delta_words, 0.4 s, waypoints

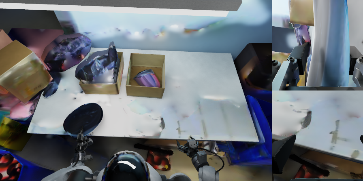R 323 1128 248, -18 60 78, 98 1 22, 98. L -390 1210 337, -6 20 98, 22 96 -19, 48. Camera 1308, 0 88 48, 100 0 0

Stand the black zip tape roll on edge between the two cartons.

L right 90 up 101 away 72 tipnear 10 ccw 4 tipright 24 close 44
